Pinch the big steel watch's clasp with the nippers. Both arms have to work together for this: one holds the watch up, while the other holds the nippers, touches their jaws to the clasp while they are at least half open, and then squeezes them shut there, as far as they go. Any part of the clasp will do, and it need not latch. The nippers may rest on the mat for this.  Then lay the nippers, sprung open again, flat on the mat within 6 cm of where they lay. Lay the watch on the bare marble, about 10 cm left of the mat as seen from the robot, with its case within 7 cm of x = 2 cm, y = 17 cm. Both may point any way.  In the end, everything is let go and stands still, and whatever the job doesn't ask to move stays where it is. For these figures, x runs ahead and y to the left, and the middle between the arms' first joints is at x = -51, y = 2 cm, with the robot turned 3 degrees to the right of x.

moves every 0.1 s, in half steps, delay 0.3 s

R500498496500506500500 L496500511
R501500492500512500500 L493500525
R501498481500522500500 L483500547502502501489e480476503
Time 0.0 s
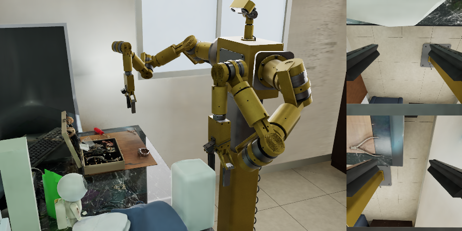C521 R439675719503600499464502593091e460623764 L541662501503600498464503593092e573614474

R500496477500532500500e492484493 L476500564502502501489e469466508
R503496469500542500492e492482493 L471500579497504501479
R499496474502550501492 L459498598497508503487
R498498465502554501491 L452498612497526509477
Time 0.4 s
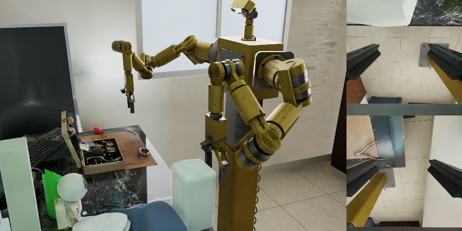C521 R439674716503600498476502597091e459623761 L538662508503600498464503593086e569612476

R501502462500558500500 L447500619494542515486e421474569
R504506461500560500494e498498476 L446500618494550517477e429474572
R505510463500560500495e498494482 L443498613492552521486
R500512470502558501493 L442502617495556524484
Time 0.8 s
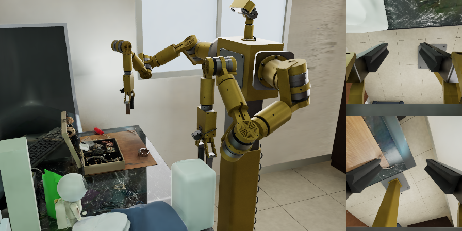C521 R439673709501600498516502599081e459622756 L529662527498600495474504597058e555608486

R500518470503560499500 L443504613497560525494
R504524472501556498494 L440508610500560523500
R505528474501550498500e507512486 L444514616505560521500e497588582
R506530485503540499495e504506500 L441514602507560522500e514574543
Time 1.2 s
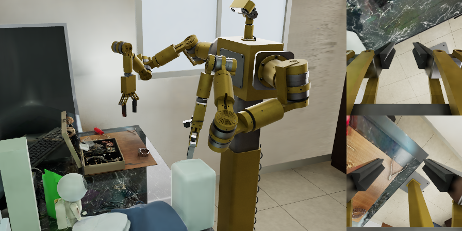C521 R438674702499600498559502581074e459623751 L515661550478597494512509599034e543607501

R503528497503532499500 L441520606511560521500
R503522499501524498500 L429522587511556521500
R504520500501516498500 L428526580512554519500
R502516501503510499500 L423530576513550516500
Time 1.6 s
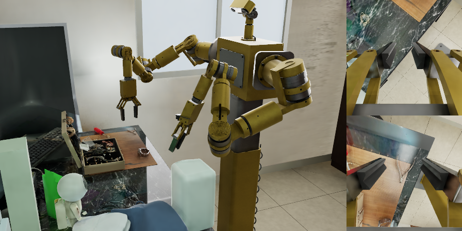C521 R438680698499600499585501553068e460625747 L498663576459590514559514580032e543622512

R504512501503506499500e496492516 L421534575514548514500
R504508501e492488521 L420536571515542510500e513524505
R497506508502504501500 L424536568516536508500e499516521
R498506506 L438528563513524505500
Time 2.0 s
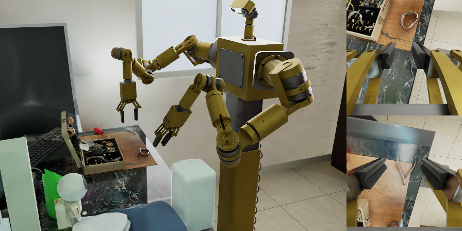C521 R439682697499600499589501546068e461627746 L483667592457582537582519554032e548627508

R500506504 L453524547508514501500
R503504503 L468516539504508500500
R503504503e494488515 L476508530
R501506503e494486517 L487504523
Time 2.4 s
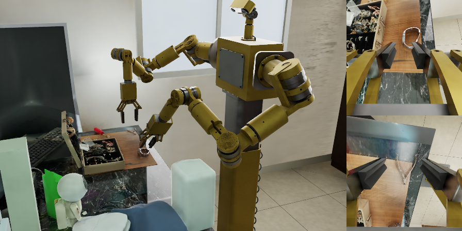C521 R439682697499600499590501544068e460625748 L467674603463576553592521535032e548629511

R497502508 L494502517
L498500512
L500498511
L501498509
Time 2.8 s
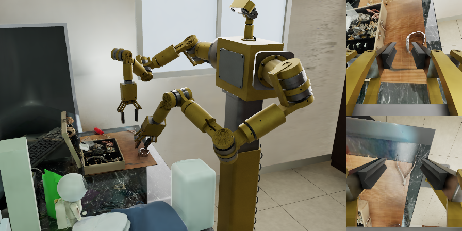C521 R438683697499600500590501544068e460624750 L462677608464576554592520533032e546628516

L502498507
L504498506
L504498506
L504498506
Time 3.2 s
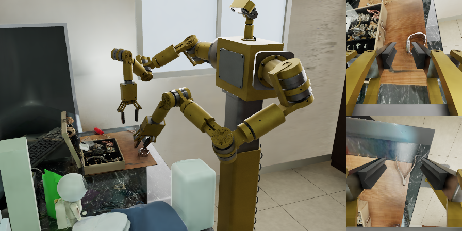C521 R439683697499600500590501544068e460624750 L462677609464576554592520533032e545628517

L503498503
hold
hold
hold
hold
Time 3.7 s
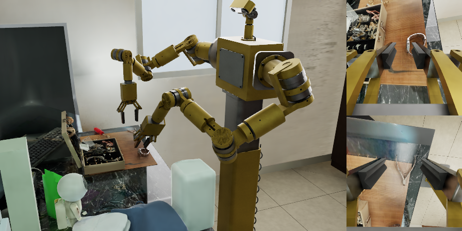C521 R439683697499600500590501544068e460624750 L462677609464576554592520533032e545628517

R505508498 L497508509
R510516495498504499500 L496516518500504500500
R510530495498506499500 L495530526501508498500
R508542496500508500500 L491540529503510499500
R506538500 L494538523
R506530502 L496534516
R504518501e501500509 L498524510
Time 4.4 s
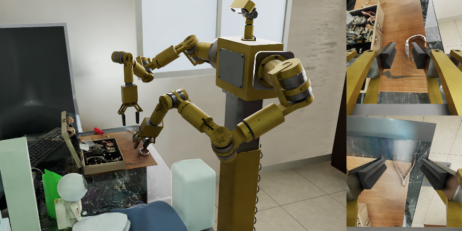C521 R440687697500600499592501540068e461626751 L461680613466575556594520529032e544629520

R502512501e499496508 L500516506
R499506504 L501510503
R499504502 L502508501
L500504500
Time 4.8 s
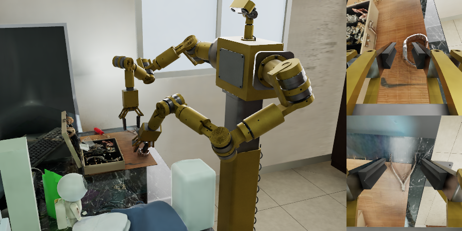C521 R441693696499600499592501539068e462629752 L460686616468575558594519528032e544630523

hold
hold
hold
R501502498
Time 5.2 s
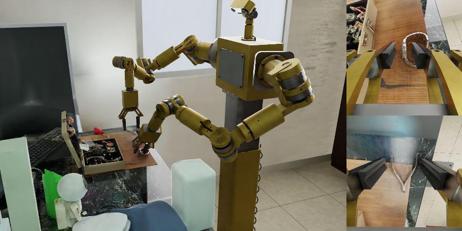C521 R441693696499600499592501539068e462628753 L460688616468575558594519528032e545631523

R503504499
R502506501
R502506501
R500504500
R500504500
hold
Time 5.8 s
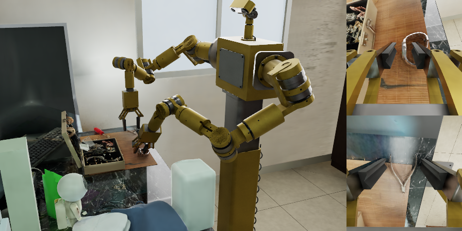C521 R441694696500600499592501539068e463629753 L460688616468575558594519528032e545631523

R500504500
hold
R500504500
R500506500
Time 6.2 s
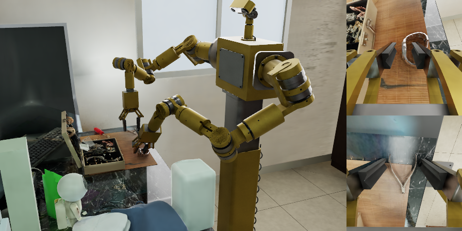C521 R441695696499600499592501539068e463629753 L460688616468575558594519528032e545631523

hold
R500500500
hold
R500500500
R502498501
R502496501
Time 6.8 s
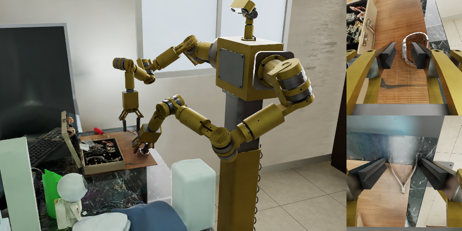C521 R441695696499600499592501539068e463629753 L460688616468575558594519528032e545631523

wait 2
R498494499500500500494 L500500500498500499494
R498488499500500500494 L500500500500500500494
R498488499500500500489 L499498502500500500489
R498492499500500500489 L500502500500500500489
R498494499500500500489 L500500500500500500489
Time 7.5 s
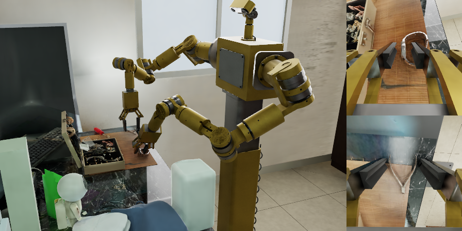C521 R441694696499600499592501539064e463629753 L460688616468575557594519528029e545631523

R501494498500500500489 L501500498500500500490
R501496498500500500489 L500500500500500500492
R499498497500500500489 L500500500500500500494
R500498500500500500489 L500500500500500500495
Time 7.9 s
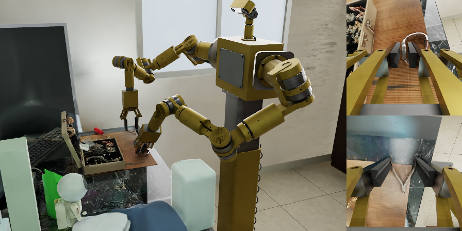C521 R441693697499600499592501539048e462628753 L460688617468575557594519528013e545631524

R500498500500500500489 L500500500500500500495
R500500500500500500489 L500500500500500500495
R500500500500500500489 L500500500500500500504
R500500500500500500489
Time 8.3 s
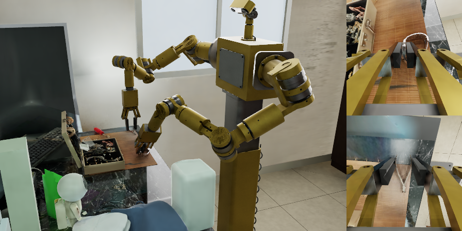C521 R441692697499600500592501539032e462628753 L460688617468575557594519528009e545631524

R500500500500500500489
R500500500500500500494
R500500500500500500494
R500500500500500500494
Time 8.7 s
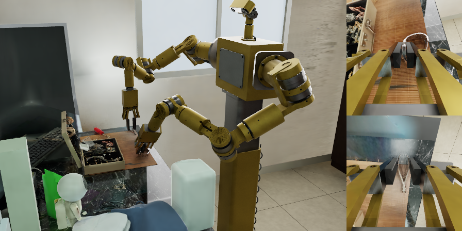C521 R440692697499600500592501539024e462628753 L460688617468575557594519528009e545631524

R500500500500500500504
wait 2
R503494492 L500492500
R504490484 L500484500
R508488460500504500500 L496478499499492504500
R515486444500508500500 L492474497497484508500
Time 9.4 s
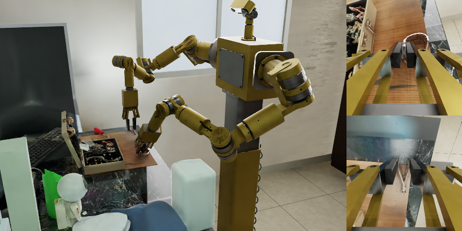C521 R441692696500600500592501539024e462628751 L460688617468575557594519527009e545631523

R520488422498516499500 L494476498493476512500
R523490410497524501500 L497478497491472514500
R527492405498530499500 L498480499489470513500
R529494404498532499500 L497480503488468515500
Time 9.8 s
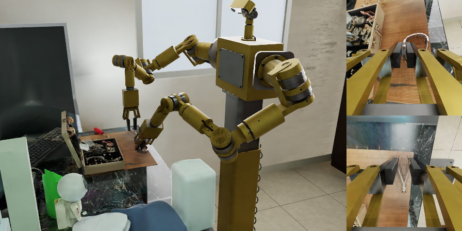C521 R443690688499600500594501533024e462627743 L458682616459575553590523536009e545631524

R529496404500534500500 L497480508488470515500
R529498404500534500500 L495484507489470513500
R528498406498530499500 L494484504488468510500
R528500408498528499500 L492484504486468510500
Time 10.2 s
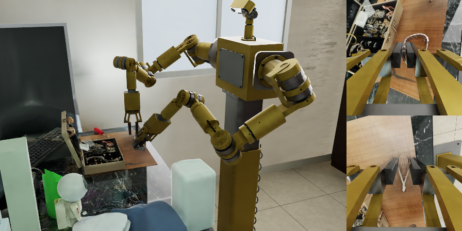C521 R447689671499600500600501509024e466626726 L456678613441573533575536555009e547635530

R525504422498520499500 L490484505486468510500
R524504434498510499500e544496433 L486486503486468510500
R517506455e541500447 L486492503485472507500e484458577
R520508465 L487498501487474506500e485454569
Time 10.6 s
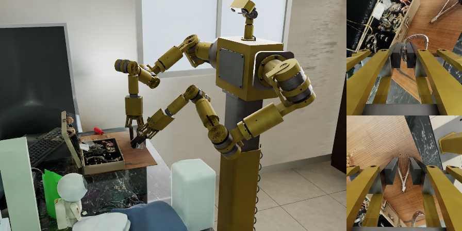C521 R451690653499600500599501485024e472624710 L454675611429570509556548568009e546635545

R510506480 L484498496489480507500
R506506489 L492506504492486504500
R502504494e519506484 L497510503496492500500
R501504498e521508484 L499510504e492484505
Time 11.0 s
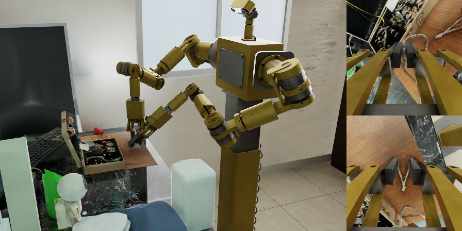C521 R454691644499600499598501482024e478623701 L451675610427566486538557573009e544628561

R508506496501500498514 L500510500e488484493
R505504498501500498508 L497502497
R501502498500500500515 L498502499
R500502500500500500508
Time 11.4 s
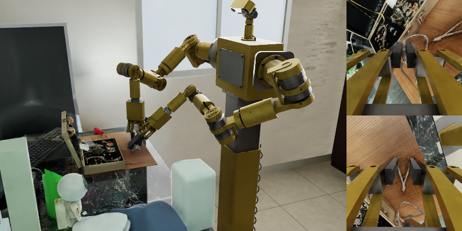C521 R454692643499600500598501482025e481624699 L450677611427566481534559574009e544626566

R500502500500500500511e514508490
R500502500500500500507e517510489 Le488482493
R506504496498500499505 Le488482493
L495494496
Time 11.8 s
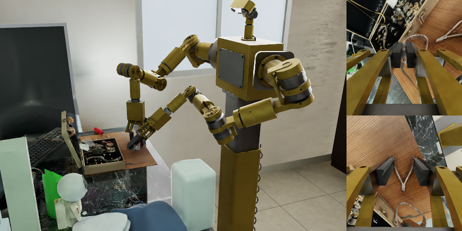C521 R454692643499600500598501482040e481624698 L450677610427565481534559573009e543625566

hold
L502504501
hold
hold
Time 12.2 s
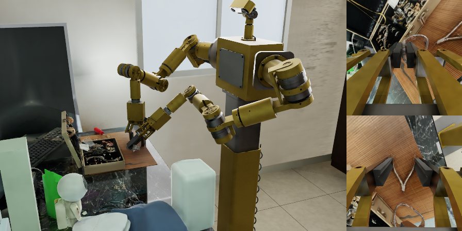C521 R455693642500600499598500482045e483625697 L450677610426565481533559573009e542623565

hold
hold
hold
hold
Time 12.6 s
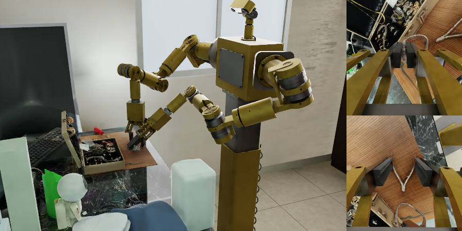C521 R454693643499600500598500482045e483625697 L450678610427565481534559573009e542623565

R500500500 L500502500
R501500498501500498500 L500504500499500502500
R501500496 L500506500
R500498494 L500508500
R500498494 L500510500e493488495
R500498494e511496487 L500510500e491486495
R500500494e512496485 L497504497
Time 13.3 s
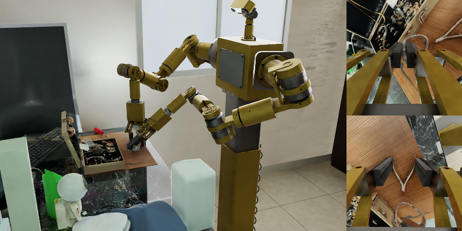C521 R454693642500600500598500482045e484625697 L450678610426565481533560573009e542623565

R506500489 L499506497
R503500492 L501506498
R500500494 L500506500
R500500496 L500504500e492488497
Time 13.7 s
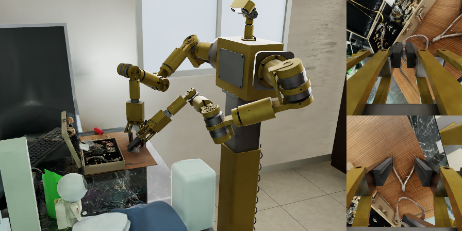C521 R454692641500600500598500482045e485624695 L450680610426565481533560573009e541622564

R500500496 Le491484497
L496498499
R501500496
hold
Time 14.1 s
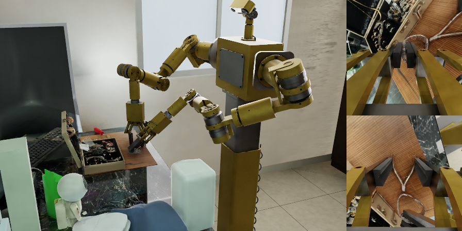C521 R454693640500600500598500482045e485624694 L450682610427565481533559573009e540621564

hold
hold
hold
R501498498
